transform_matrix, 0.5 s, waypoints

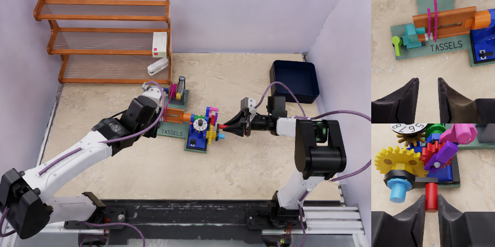R 320 -151 84, 14 97 -18, 99 -15 -2, 15. L 279 116 176, 70 -22 -68, -31 -95 -1, 27. Camera -154 12 966, 48 -1 -88, 0 -100 1
right matrix: 0.052 0.988 0.143 0.320 0.178 -0.150 0.973 -0.151 0.983 -0.025 -0.183 0.084; gripper: 0.015
left matrix: 0.644 -0.308 0.701 0.279 -0.215 -0.951 -0.221 0.116 0.735 -0.008 -0.678 0.176; gripper: 0.027

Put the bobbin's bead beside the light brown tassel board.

right matrix: 0.009 0.989 0.149 0.317 0.167 -0.149 0.975 -0.151 0.986 0.016 -0.167 0.068; gripper: 0.000
left matrix: 0.643 -0.307 0.702 0.279 -0.215 -0.952 -0.219 0.117 0.735 -0.010 -0.678 0.176
